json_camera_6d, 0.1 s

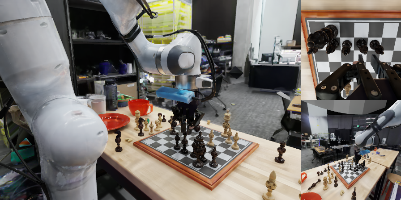R 135 114 701, 2 97 26, -67 -18 72, 20. Camera 395, -1 -97 -25
{"arm": {"position": [0.135, 0.114, 0.701], "rotation": [-0.744, 0.191, -0.640, -0.668, -0.177, 0.723], "gripper": 0.020}}

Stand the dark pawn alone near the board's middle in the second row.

{"arm": {"position": [0.136, 0.080, 0.720], "rotation": [-0.751, 0.175, -0.637, -0.660, -0.176, 0.730], "gripper": 0.029}}
